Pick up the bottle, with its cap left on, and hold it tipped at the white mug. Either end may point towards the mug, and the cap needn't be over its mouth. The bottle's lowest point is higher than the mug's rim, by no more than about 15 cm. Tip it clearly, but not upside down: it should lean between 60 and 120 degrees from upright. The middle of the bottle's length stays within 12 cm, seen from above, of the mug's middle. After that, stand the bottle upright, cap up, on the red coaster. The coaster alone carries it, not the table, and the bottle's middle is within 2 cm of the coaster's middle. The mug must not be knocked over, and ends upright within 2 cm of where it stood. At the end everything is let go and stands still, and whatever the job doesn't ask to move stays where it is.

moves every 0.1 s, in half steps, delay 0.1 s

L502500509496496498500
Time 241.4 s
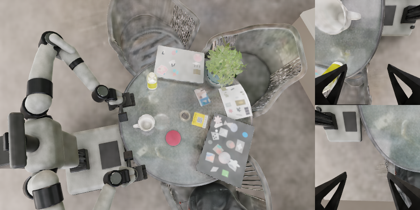C576 R468812240498600499598502521089e429724176 L453810329504600501402504480089e389723372

L511496517492494494500
L516500539485488489500
L520500556480484485500
L519506586475476485500e448458496
L518508601472474484500e452458492
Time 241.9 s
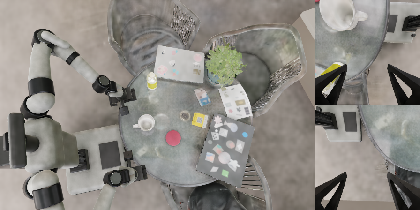C576 R468812240498600499598502521089e429724176 L456810335512598487404508473089e382720373

L523502610474472480500
L525500603474474480500
L525504603472476482500
L524504605472476482500
L526504601470474483500
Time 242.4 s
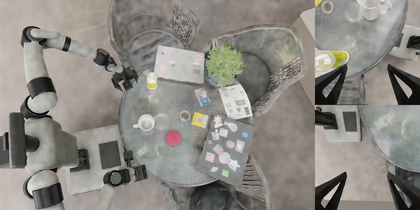C576 R468812240498600499598502521089e429724176 L461813359530589465413511452089e375716372

L527504596469474481500
L530506584466474481500
L533508569464474481500
L534506545464478481500
L533502527468480483500
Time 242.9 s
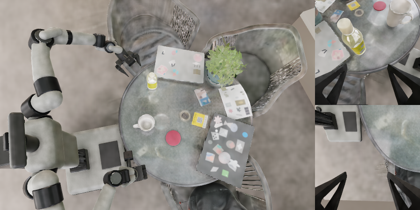C576 R468812240498600499598502521089e429724176 L467814381553570452428507431089e379724374

L528500508476484486500
L524498501481486487500
L522494498487490490500
L517494502492492494500
L514490504496494495500
